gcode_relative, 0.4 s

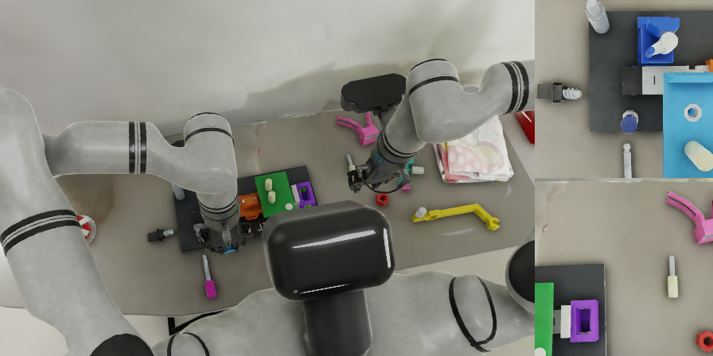R 281 -168 132, 17 1 -98, 3 -100 0, 29. L 228 98 91, -1 0 -100, 1 -100 0, 20. Camera -61 85 870, 47 -9 -88, -20 -98 0

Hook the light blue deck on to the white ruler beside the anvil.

T1 G91 G1 X0.0 Y0.0 Z0.0 A0.0 B0.0 C0.0 S28.3
T2 G91 G1 X-0.6 Y-5.4 Z-13.5 A0.0 B0.0 C0.0 S0.0
